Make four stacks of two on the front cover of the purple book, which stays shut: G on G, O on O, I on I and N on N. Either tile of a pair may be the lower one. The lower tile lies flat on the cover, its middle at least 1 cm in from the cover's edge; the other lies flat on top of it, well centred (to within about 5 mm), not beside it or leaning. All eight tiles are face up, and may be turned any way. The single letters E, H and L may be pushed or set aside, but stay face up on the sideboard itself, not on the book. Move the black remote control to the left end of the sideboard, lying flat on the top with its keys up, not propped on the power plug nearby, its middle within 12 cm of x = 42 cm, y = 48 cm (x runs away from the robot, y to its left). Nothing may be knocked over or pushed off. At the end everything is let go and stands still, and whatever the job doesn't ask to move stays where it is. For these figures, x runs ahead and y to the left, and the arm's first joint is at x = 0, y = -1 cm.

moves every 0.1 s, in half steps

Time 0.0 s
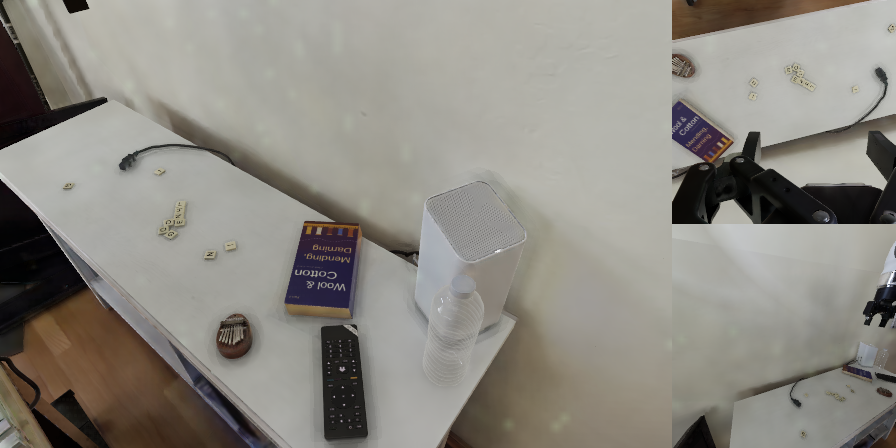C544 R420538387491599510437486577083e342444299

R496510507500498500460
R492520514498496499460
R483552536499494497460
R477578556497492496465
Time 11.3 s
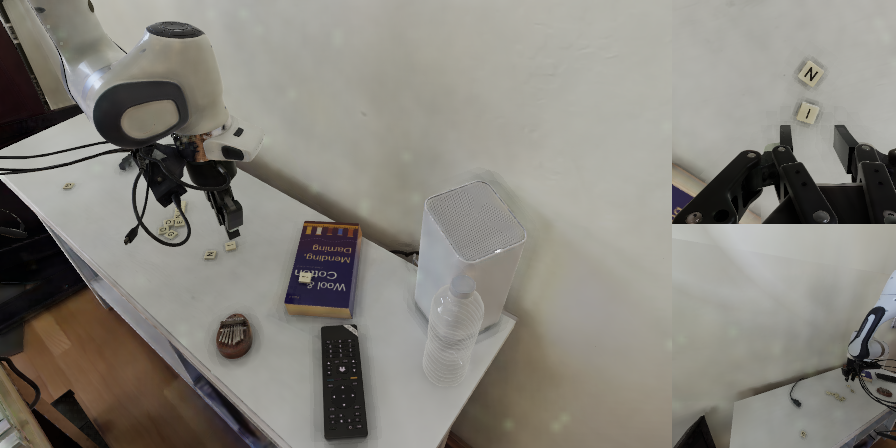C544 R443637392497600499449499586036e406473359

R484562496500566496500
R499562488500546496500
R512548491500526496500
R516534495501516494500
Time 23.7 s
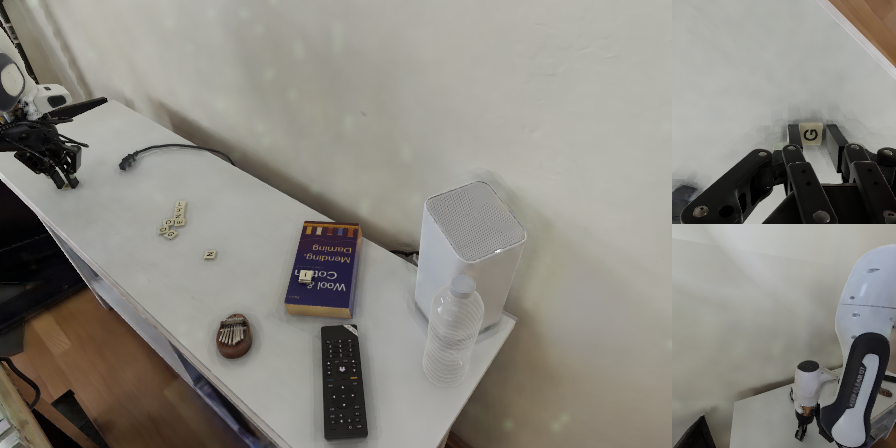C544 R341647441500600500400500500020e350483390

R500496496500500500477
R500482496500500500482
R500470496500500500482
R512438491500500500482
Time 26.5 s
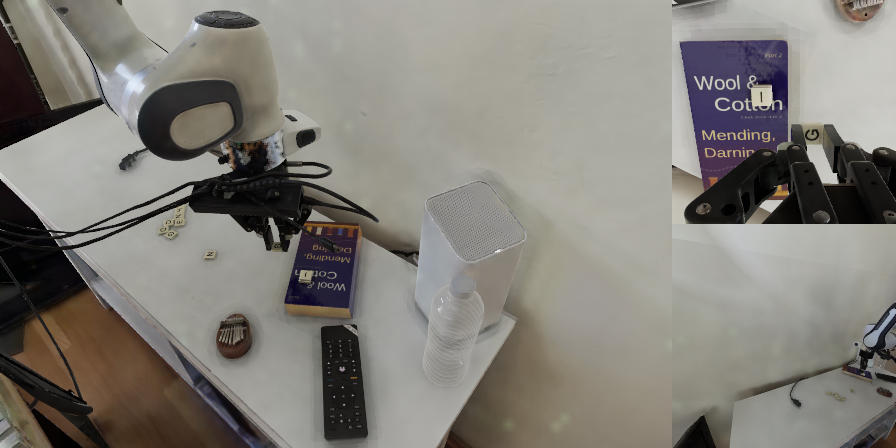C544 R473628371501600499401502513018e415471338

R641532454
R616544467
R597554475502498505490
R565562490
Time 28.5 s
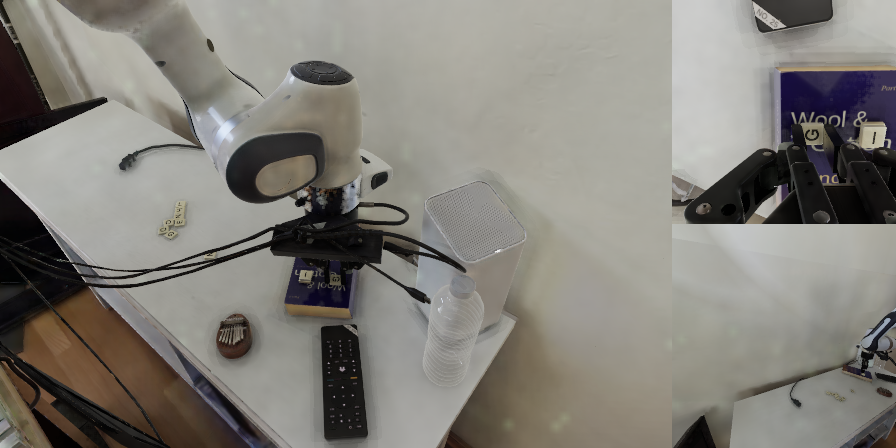C544 R493640364499600500401499512018e427486333

R496496498
R496498498
R496498498
R496498498
R496498500
R496498500
R496498500500500500523
R496496498500500500523
R496496498500500500523
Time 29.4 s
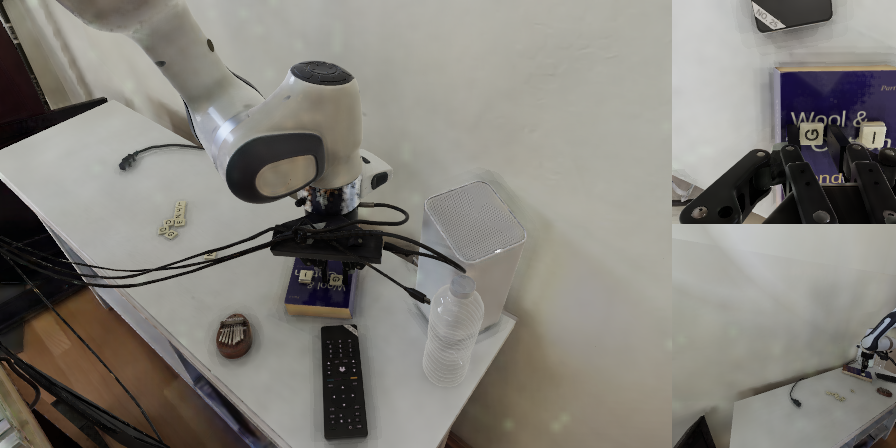C544 R493640364499600500401499512030e427486333

R496496498500500500515
R498482499500500500506
R498468499
R474452511501494498500
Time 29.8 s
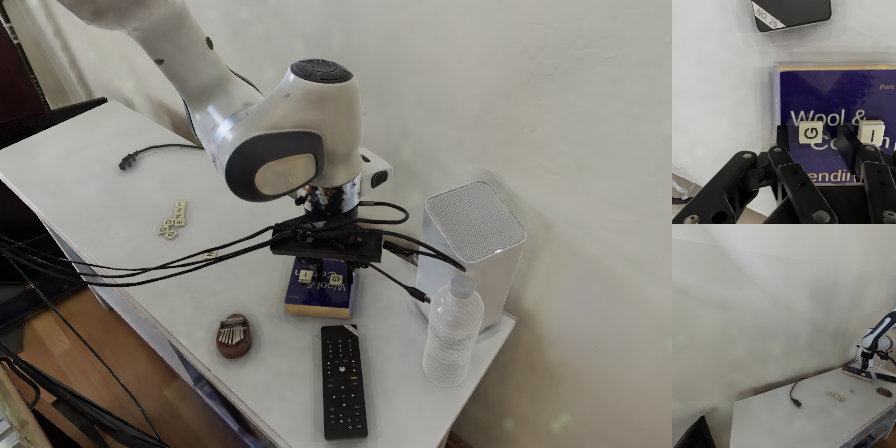C544 R493639364499600500401499512041e426485333

R446442521500488500500
R397450540500482500500
R360460554498476499500
R334472563497470496500
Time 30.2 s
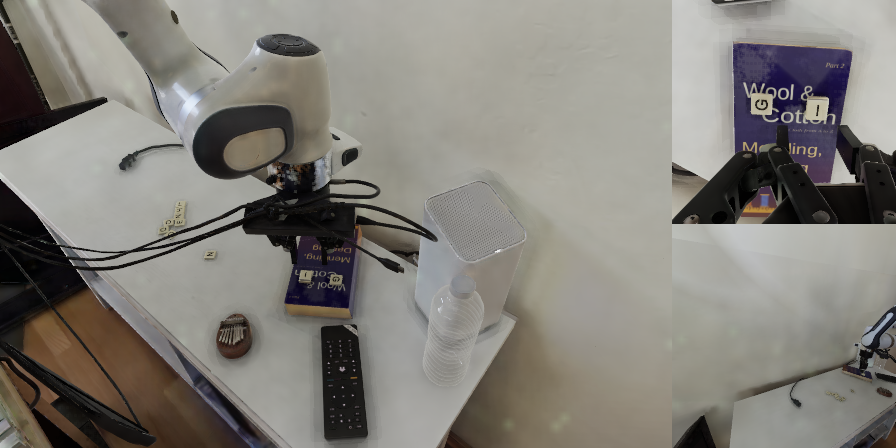C544 R479634371497600501400497503041e421478335

R321480569498468495500
R320484568498468495500
R324484564499468493500
R331482561499466493500
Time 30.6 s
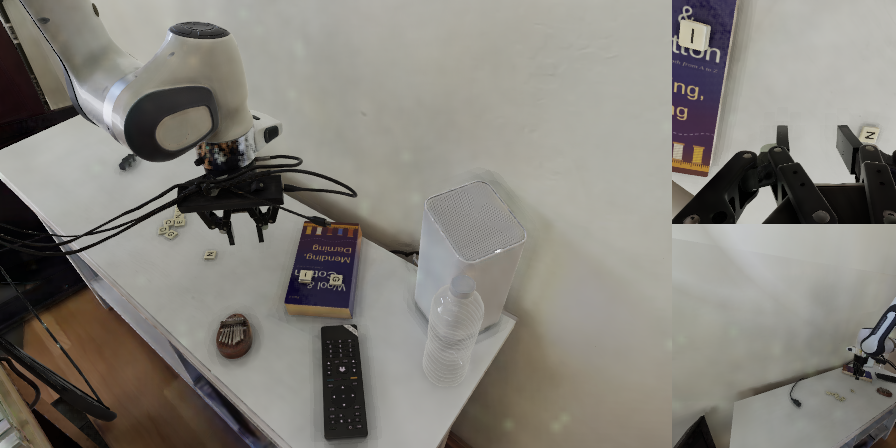C544 R451633383496600500401496484041e413471344

R334482563500466491500
R339482563500468491500
R345484564502468492500
R367502557501470494500
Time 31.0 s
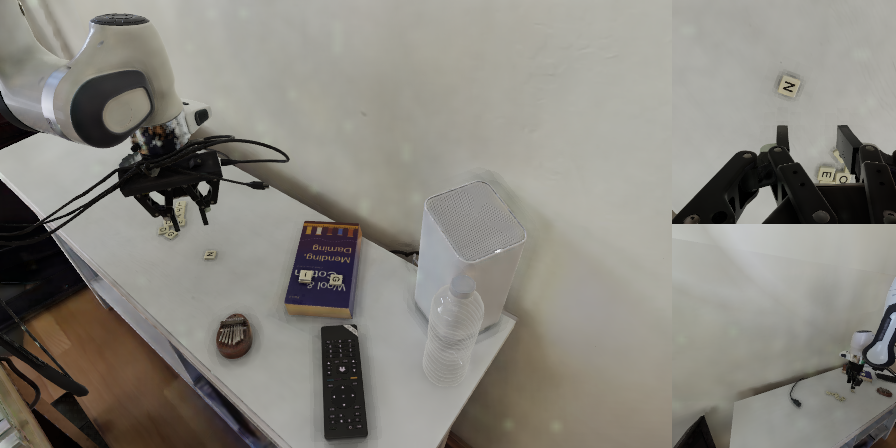C544 R425633393497600499406497465041e403468355

R387522550503472495500
R428546536503476495500
R460568524503478495500
R488574514505486496500
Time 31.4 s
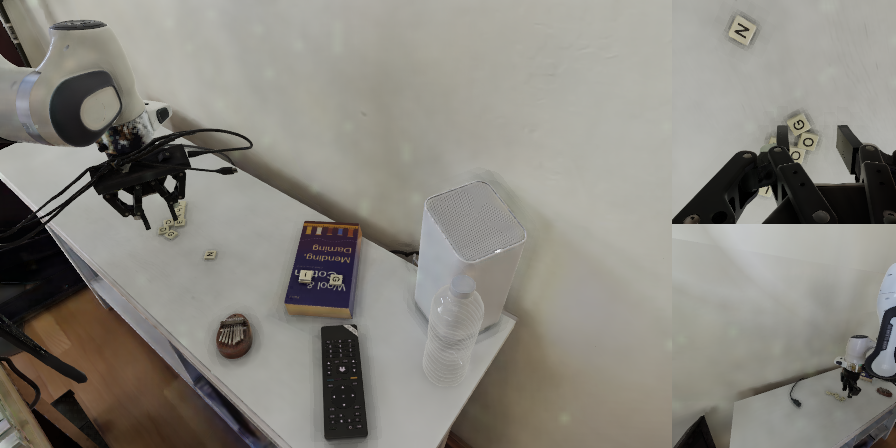C544 R411638397498600498412498452041e396470365

R505574512505492496500
R516560513505496496500
R518546517
R517530518
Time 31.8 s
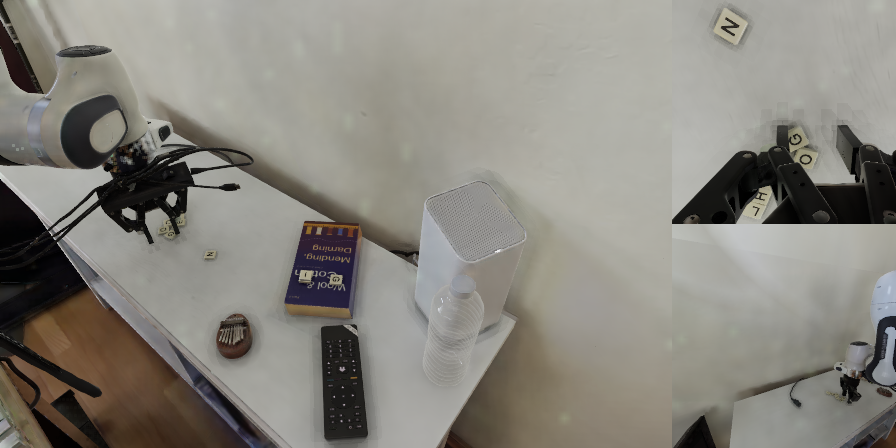C544 R410645396498600498413498450041e397476371

R517518518
R516512518
R514510517
R512508516
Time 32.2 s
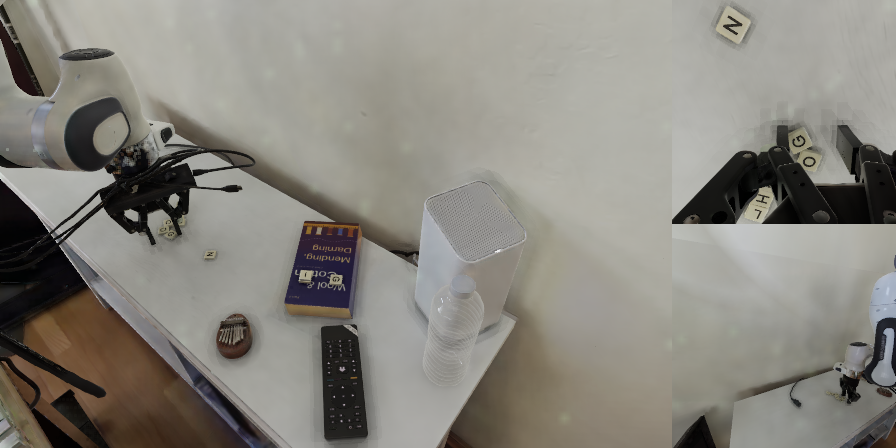C544 R411646397499600499414498450041e397478372

R512508516
R509508512
R506508510
R503506506
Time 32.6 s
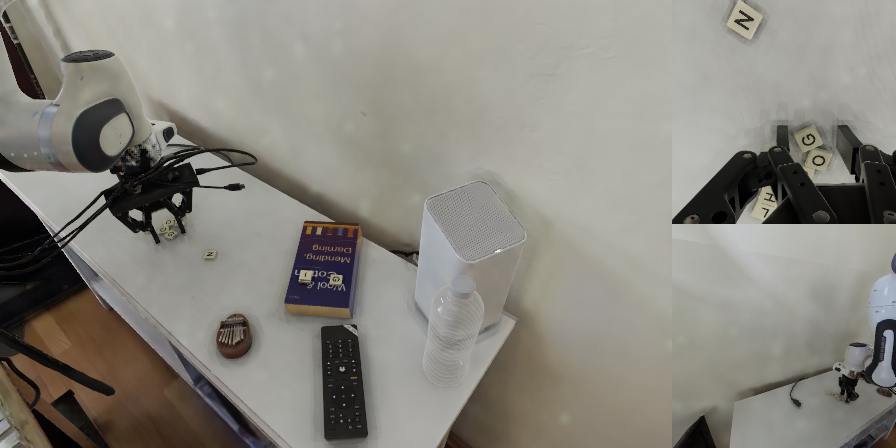C544 R412647398500600500414500450041e397479373

R501504503
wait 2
R499496497
R499496497
R499496497
R498496499
R498496499
R498496499
R498496499
R498496499
R498494499
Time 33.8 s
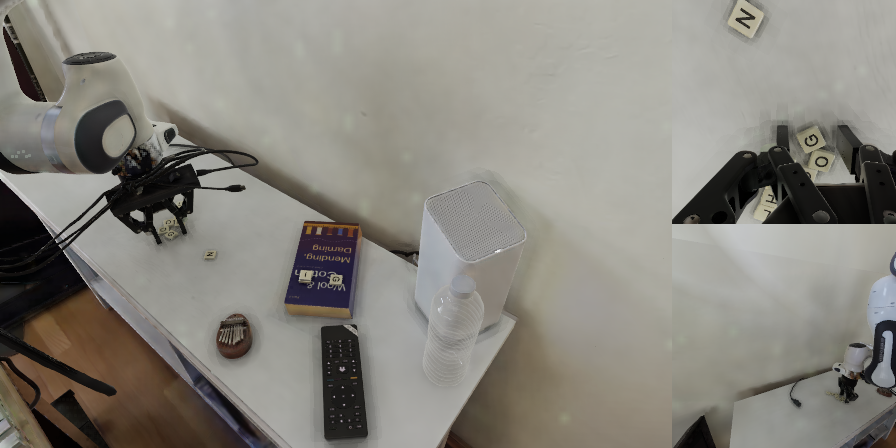C544 R412647399500600500413500450041e397480373

R498494499499500502460
R498494499499500502460
R498494499499500502462
R499494497499500502472
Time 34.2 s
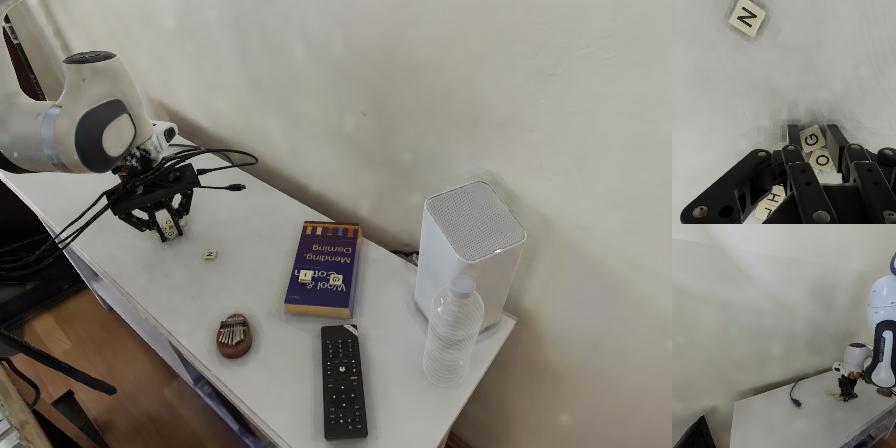C544 R412647399500600501414501450024e397479373

R497482496499500502476
R498468495497500501476
R510436490497510501476
R525410484498518499490
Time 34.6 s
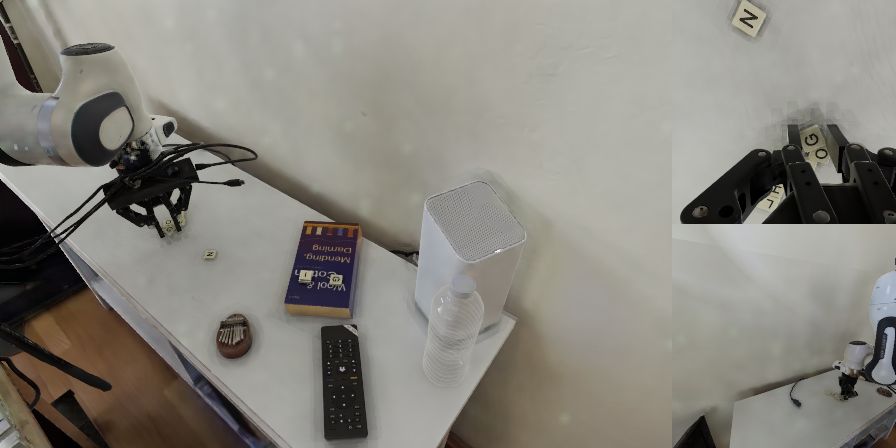C544 R412644399500600500413500451024e397477371

R565408465498530499490
R599418447498540499490
R632446428499550502490
R653472419499556502490
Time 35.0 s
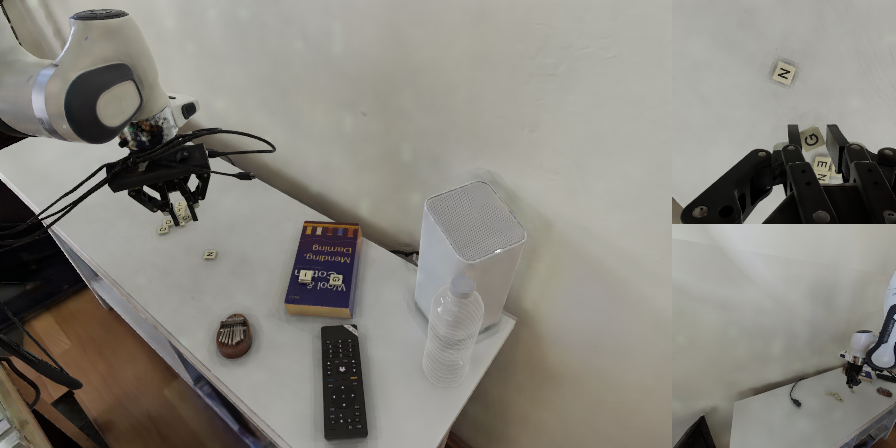C544 R428631392501600500404501471024e401466355

R662492419500558504490
R667506427500560504490
R669512437501562503490
R670518442501562503490
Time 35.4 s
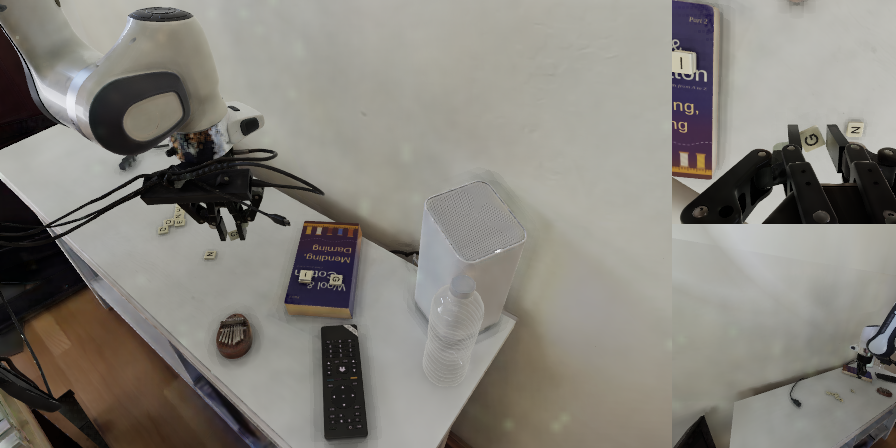C544 R454628377502600499400502503024e409466343

R665524448503560504490
R663528452502560505490
R649532460502558505490
R637536465502558505490
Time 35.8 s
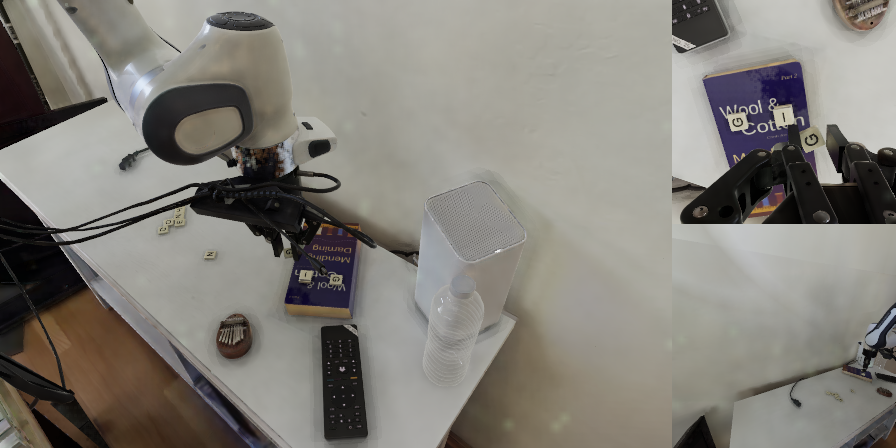C544 R477627366502600499405502532024e415471336

R614544478503552504490
R597552484503548504490
R565564497503536504490
R540570506503524504490
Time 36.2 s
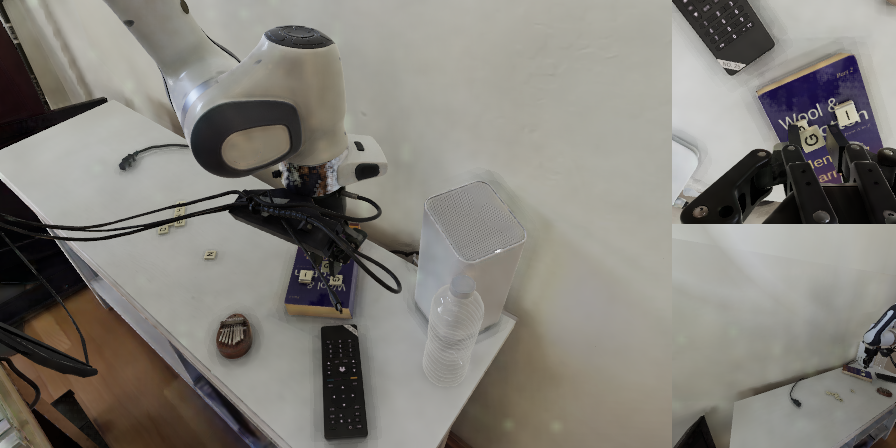C544 R491630361501600499414502552024e420477334

R520566513503514504490
R510558515501508503490
R509544514501506503490
R510532515
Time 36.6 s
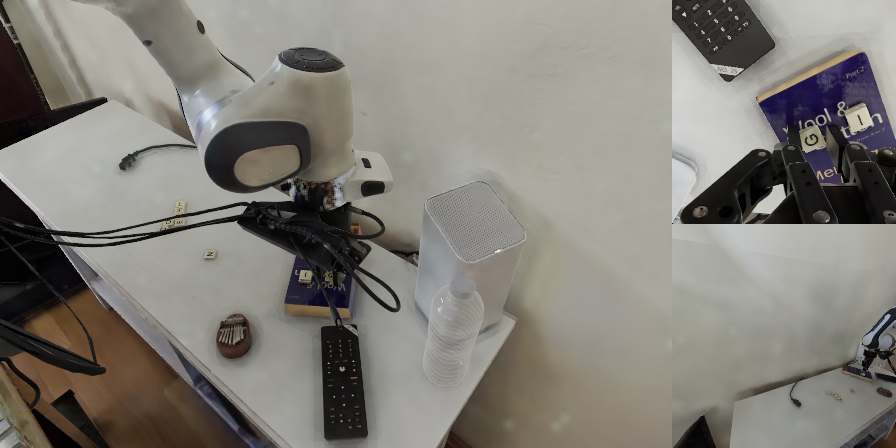C544 R491635361500600499416500554024e423481335

R510526515
R509524514
R507524513
R505524512
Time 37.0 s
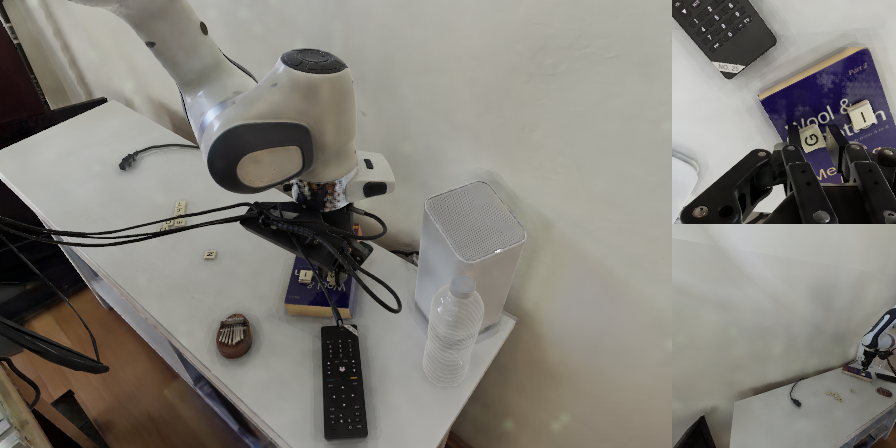C544 R492636361500600500417500555024e424482335

R503522511
R502516508
R503510504
hold
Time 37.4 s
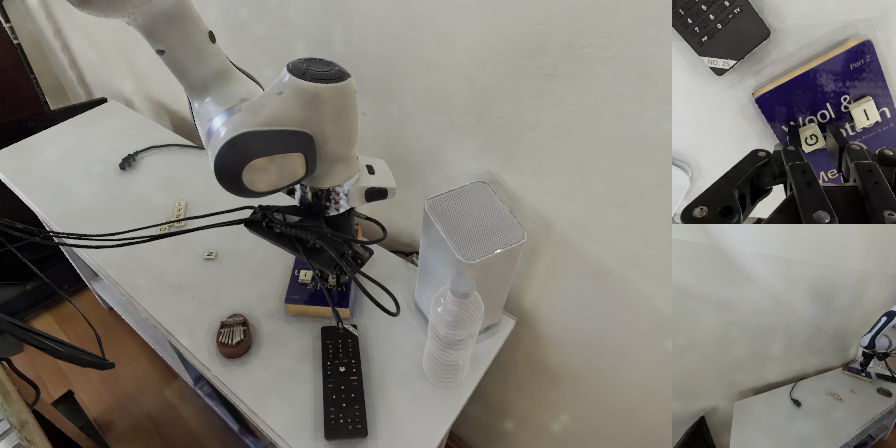C544 R492639363500600500417500556024e425484337

R502496496
R499496497
R497496496
R496496498
R496496498
R496496498
R496496498
R498496499
R498496499
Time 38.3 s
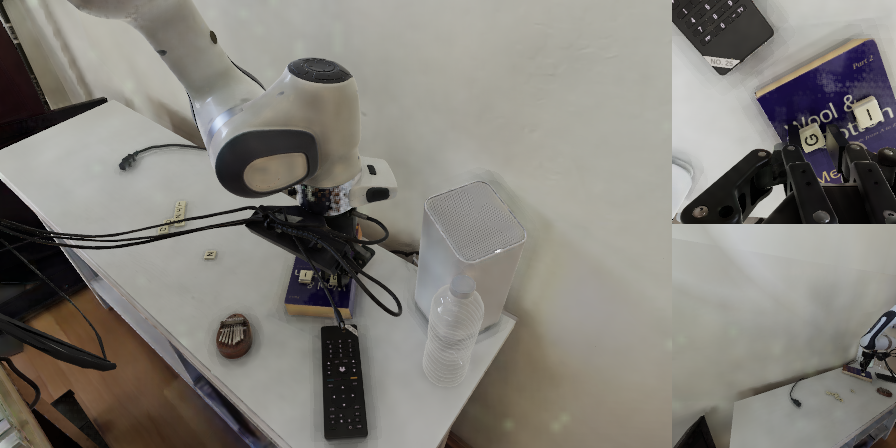C544 R493639363500600500417500556024e425484337

R498496499500500500517
R498496499500500500517
R498496499500500500517
R498496499500500500511
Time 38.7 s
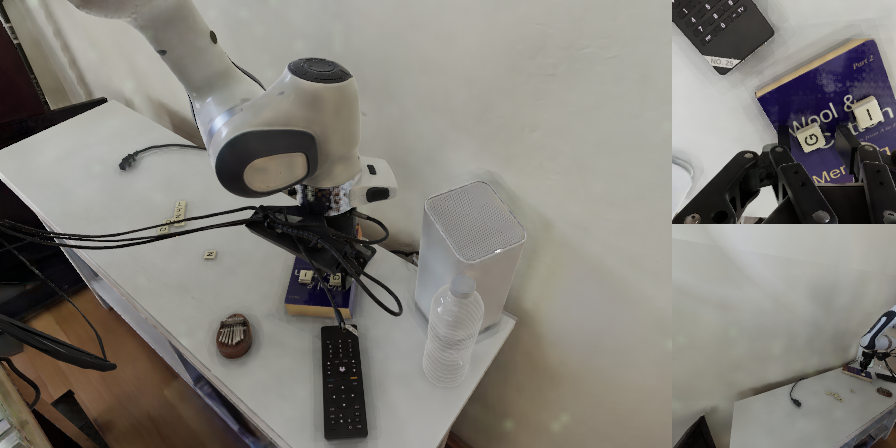C544 R493638363500600500417500556040e425484337

R498484499
R496472500
R472460510500498500500
R448454520500494500500
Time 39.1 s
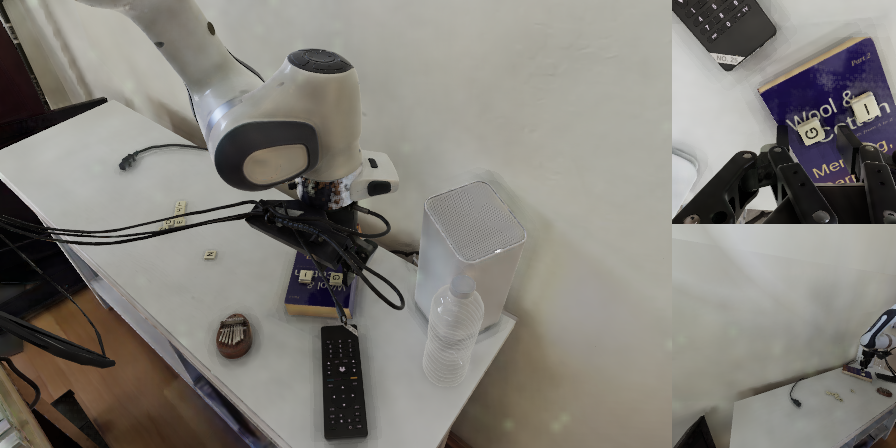C544 R493635363500600500417500556041e423482337

R401462540502492501500
R364470558500488500500
R338480572501488498500
R325486576502488496500
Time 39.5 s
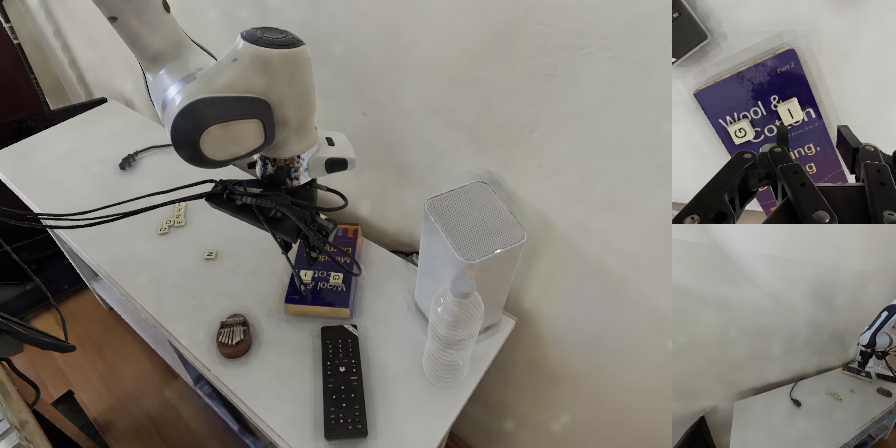C544 R475632371498600500413498550041e417475341

R323490575500488496500
R326488570500488496500
R331488565501486494500
R335486565501486494500
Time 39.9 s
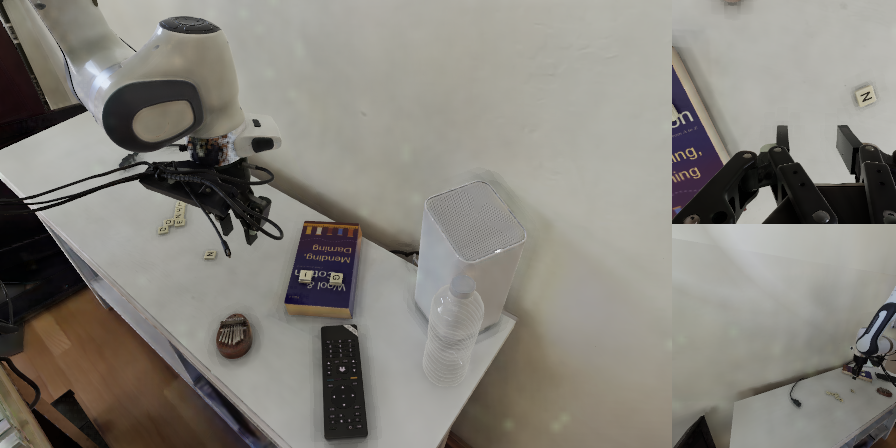C544 R449632384497600499409497542041e408469350

R338486565501486494500
R339488567501486494500
R346490567502486492500
R351494565504488493500
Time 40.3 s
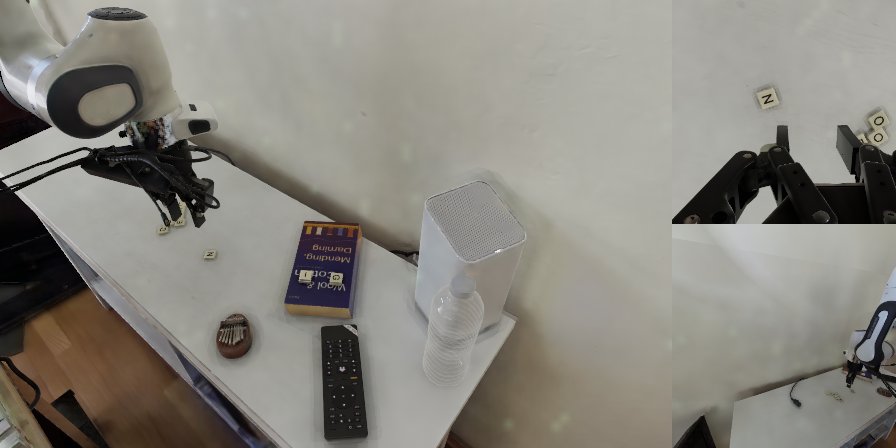C544 R424632394497600498406498533041e397466359

R375516555503488495500
R398536545503490495500
R436558529505492496500
R464576519505494496500
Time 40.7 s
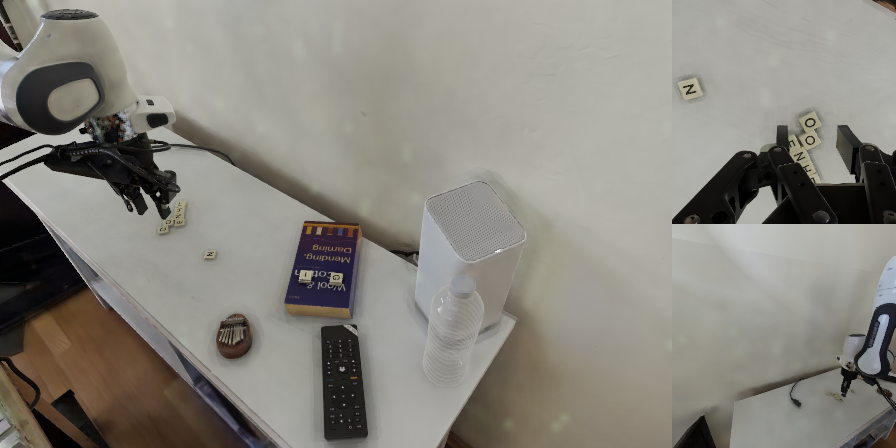C544 R407635401499600498403499526041e389468368

R488578509
R504574509
R510560515
R511546517
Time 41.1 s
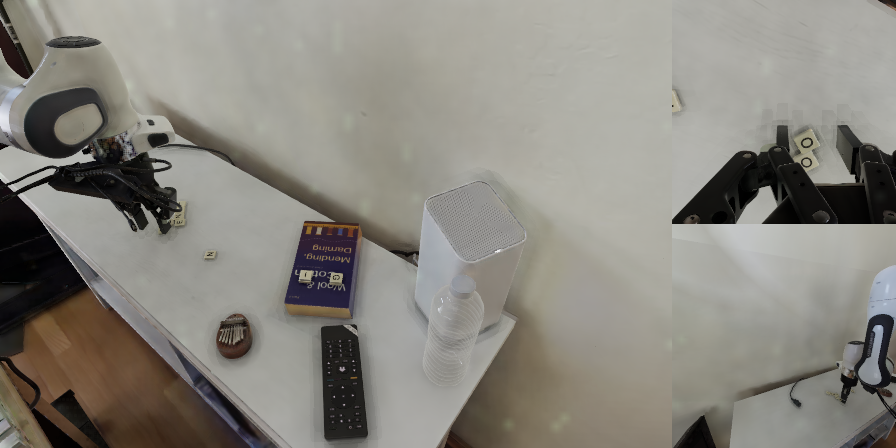C544 R406643399499600498403499525041e391474373

R507532520
R504522518
R505516516
R503514515
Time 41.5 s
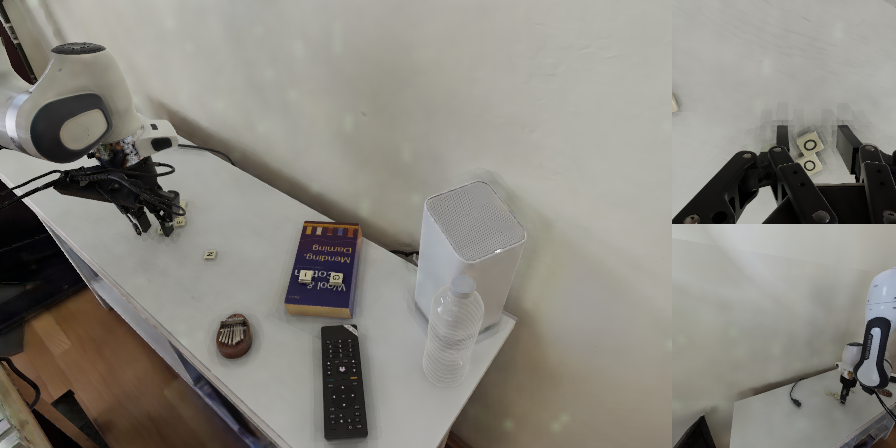C544 R406645400499600498403499525041e391477375

R503514515
R503514515
R501514512
R501510507
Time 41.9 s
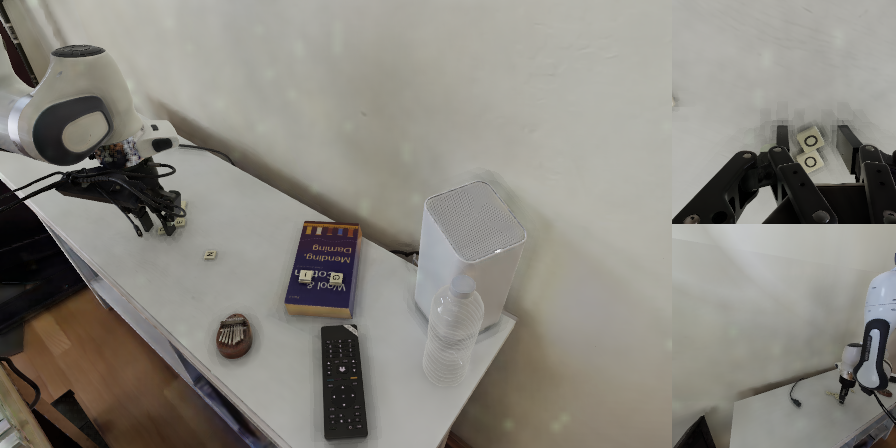C544 R406646401500600500403500526041e391478376

R500506504
hold
hold
hold
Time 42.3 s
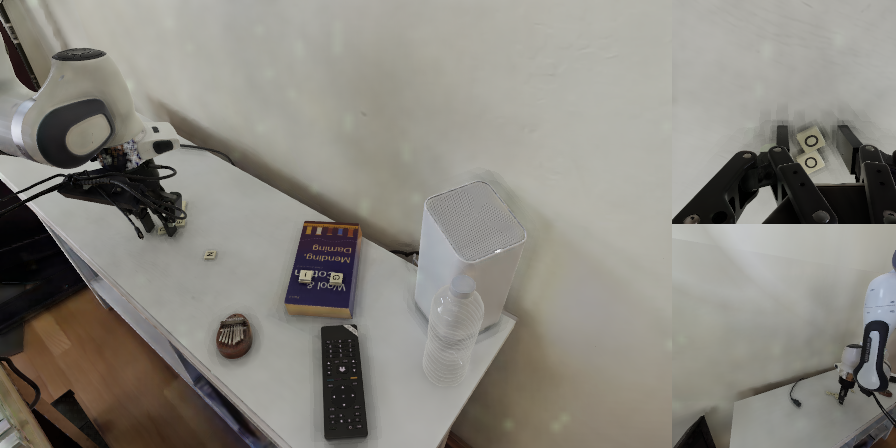C544 R407647402500600500403500526041e392479377

hold
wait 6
R499496497500498500460
R499496497500498500460
R499496497500500500461
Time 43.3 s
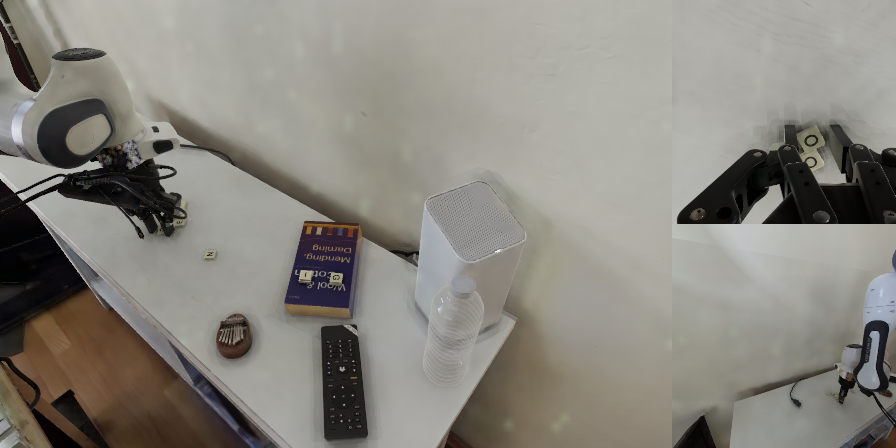C544 R407647402500600500403500526026e392479376

R501496498500500500471
R499484497500500500476
R499470497500500500476
R508438493499502502476
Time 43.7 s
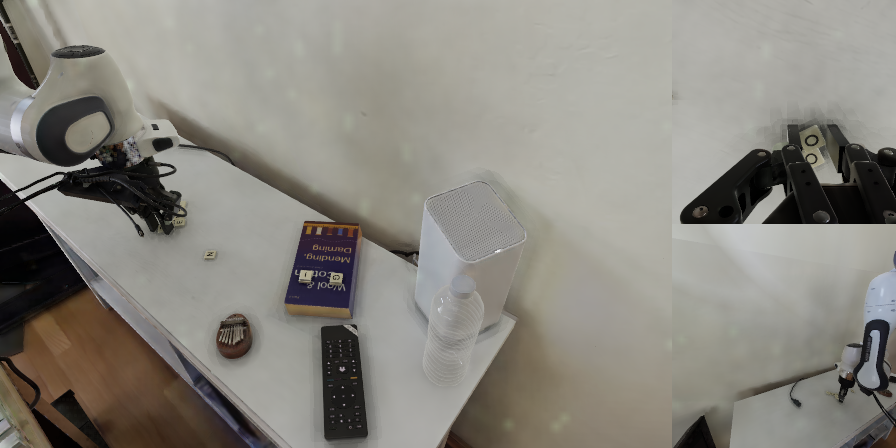C544 R407645403501600501403500526024e391477375

R517412486499504502490
R552406471497508501490
R584410459496512503490
R619436444498514504490
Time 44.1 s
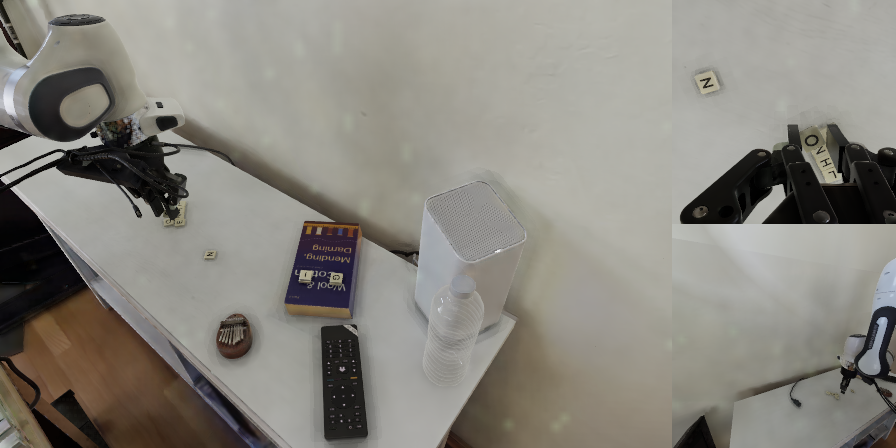C544 R416634400502600501405501531024e392468367

R644462435498514504490
R657484433500514504490
R663500438500514504490
R665506448499514506490
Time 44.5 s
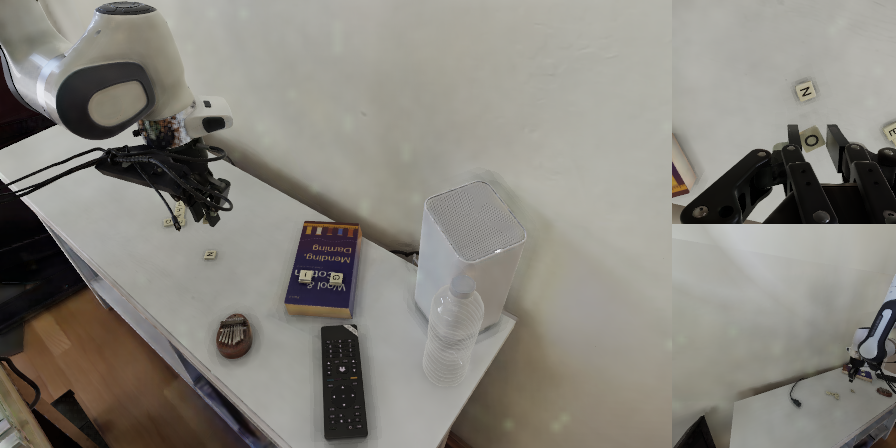C544 R440629389502600500408502540024e401465354

R665512455499514506490
R661518462499514506490
R654524467502514505490
R639530475502514505490
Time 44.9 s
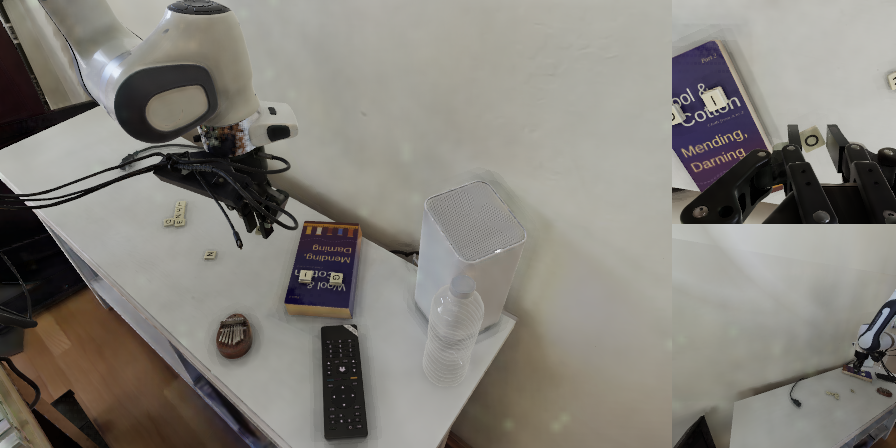C544 R464627379503600499412503548024e409468346

R624536481503514506490
R599548490503512506490
R579558497503510506490
R548566508502506508490
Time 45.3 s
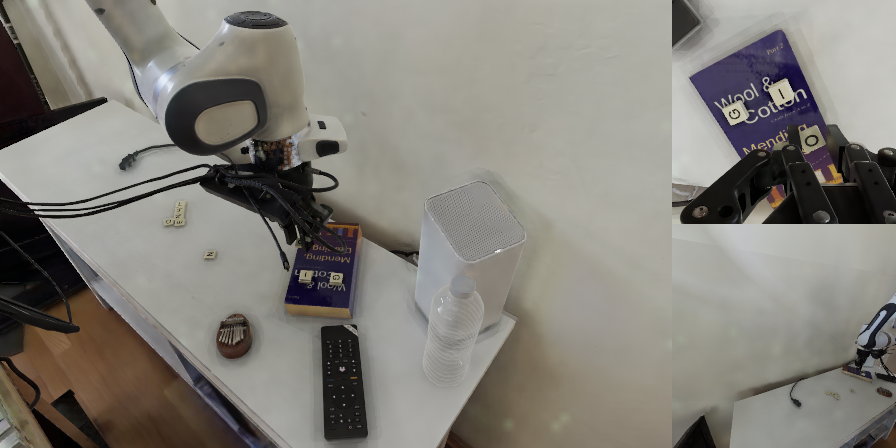C544 R480630374503600498416503554024e416474343

R525568513502504508490
R511560517503502506490
R505548516503500506490
R505534516504500505490
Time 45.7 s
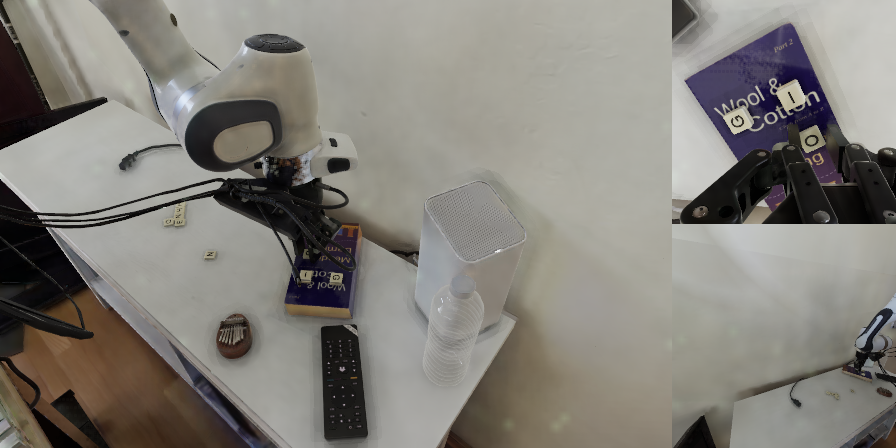C544 R481636374502600498417502555024e419480344

R505524516
R503520515
R503518515
R501518514
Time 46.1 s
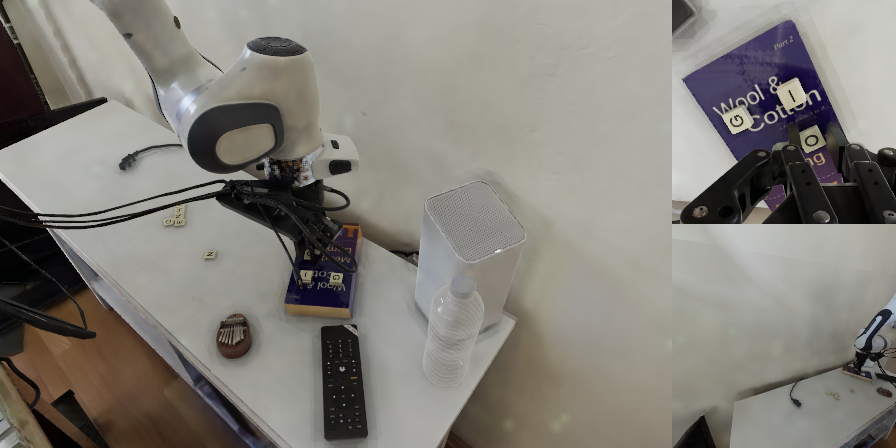C544 R482637375501600499417502555024e420481344

R501518514
R501514510
R501508503
hold
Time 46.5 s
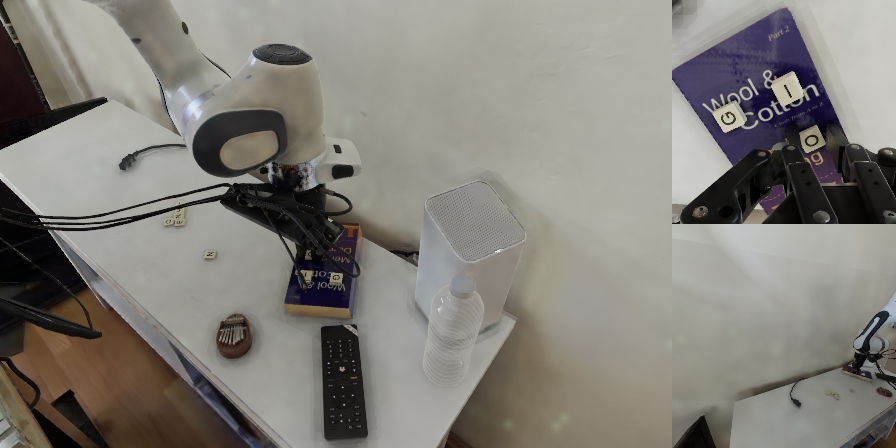C544 R482640376500600500417500555024e421483345

hold
R498496499
R497496501
R497496501
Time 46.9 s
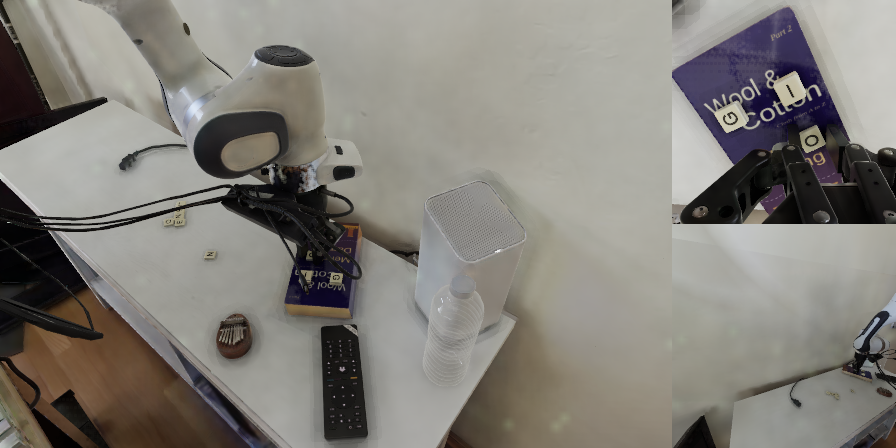C544 R482640376500600500417500555024e421483344

R497496501
R496496498
R496496498
R496496498
R496496498
R498496499499500502515
R498496499499500502515
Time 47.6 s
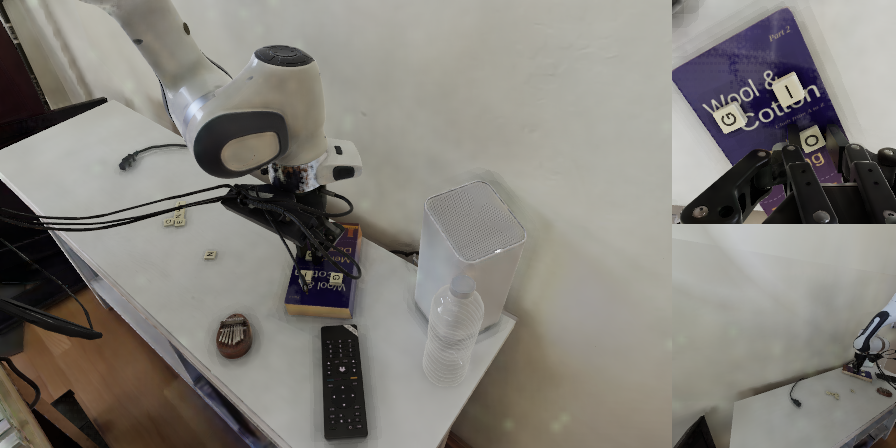C544 R482640376500600500417500555027e421483344

R498494499500500500515
R500494500500500500509
R500484500
R498472499
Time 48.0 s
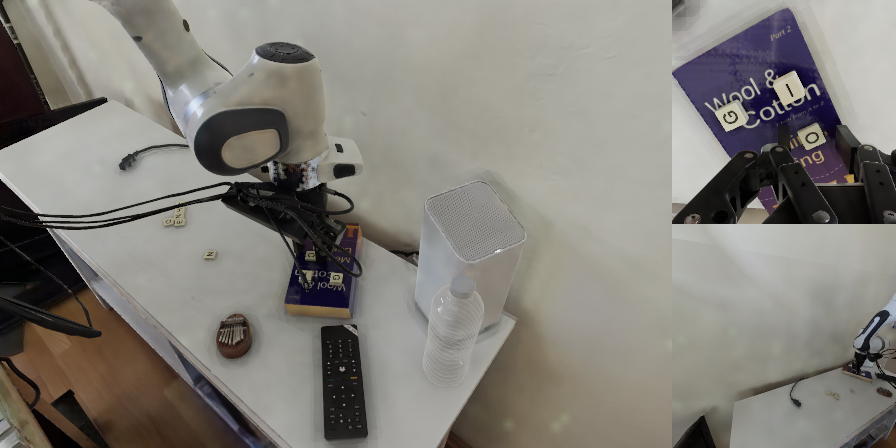C544 R482638376500600500417500555039e421482344

R475458509500506500500
R450448516500514500500
R401456535500522500500
R362466548498528499500
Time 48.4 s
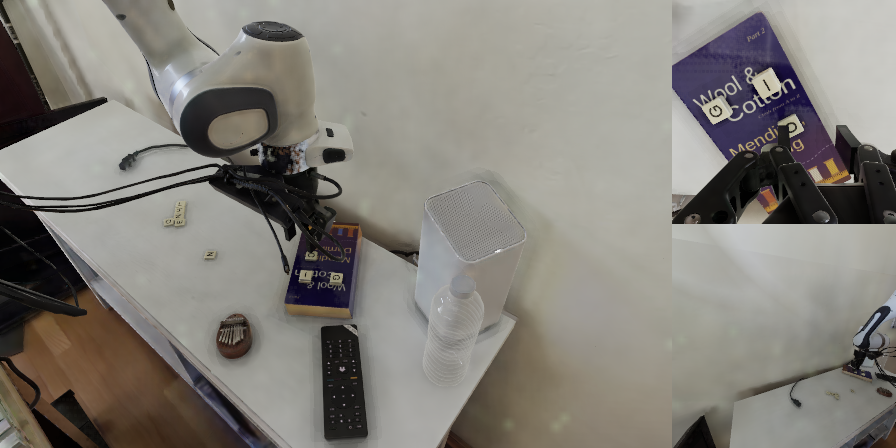C544 R476633380499600500420499560039e416477346

R333478560498534499500
R324486561497538496500
R324490557498542495500
R328490553499544493500
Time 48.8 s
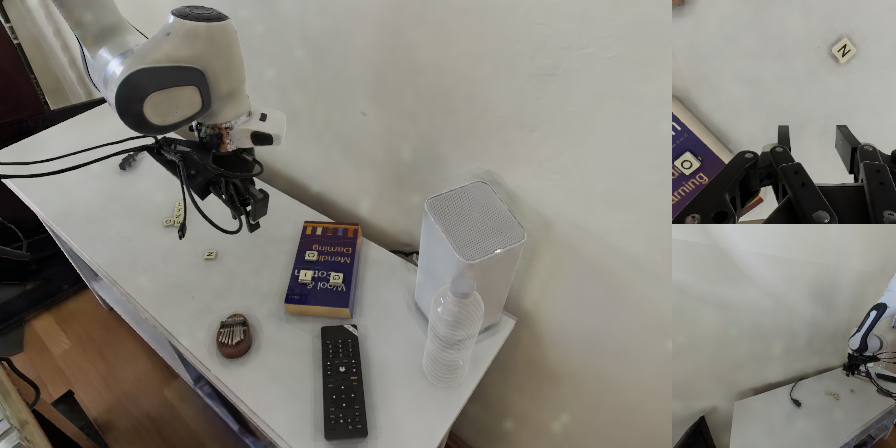C544 R450632392497600499431498572039e406471355

R334490551499546493500
R336488550501548494500
R345490550501546494500
R353494548501546494500
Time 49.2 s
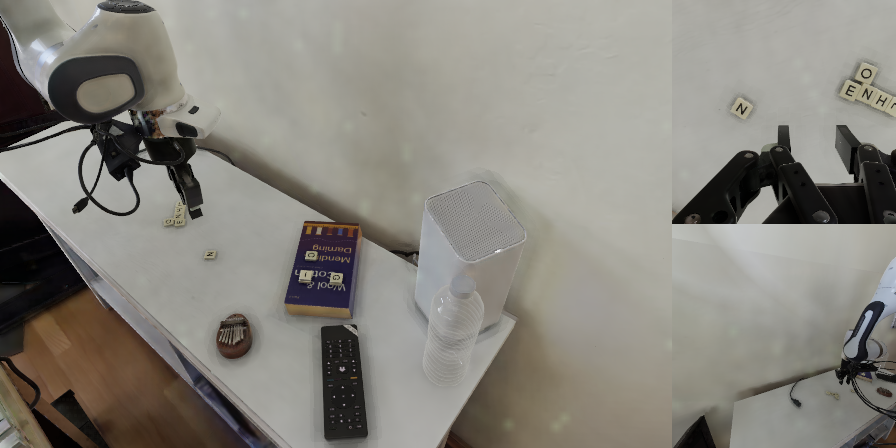C544 R423632402497600499447499585039e393467364

R379514539501542494500
R402536534501542494500
R442556519501538494500
R470576509501534494500
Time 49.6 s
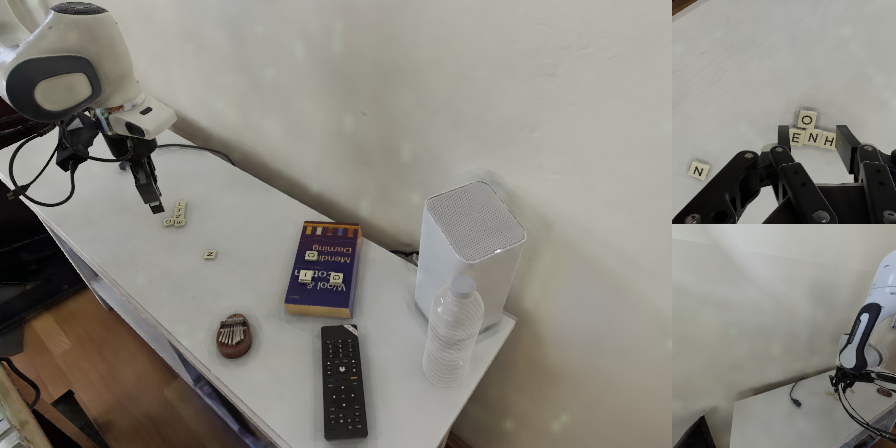C544 R406635407497600499464500593039e385468371

R495580502501526494500
R507576504501518494500
R513562509503512495500
R511548513503508495500
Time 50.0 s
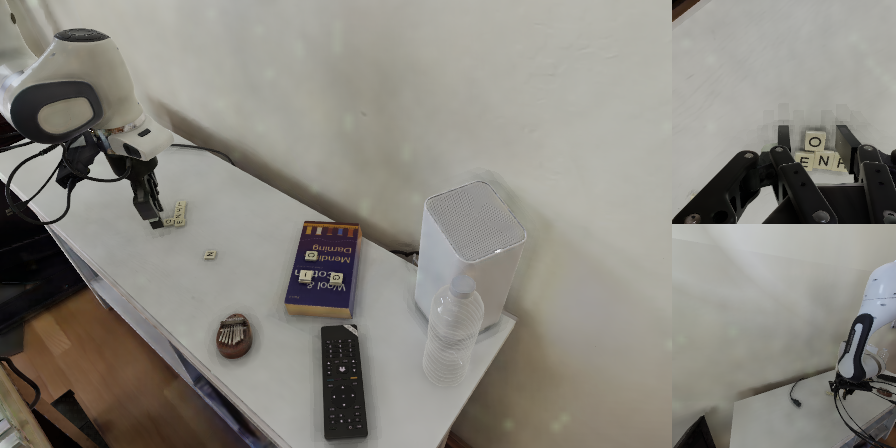C544 R405643406498600498470501595039e386475376

R511532513505506496500
R509522512505506496500
R510516510504506497500
R509514509504506497500
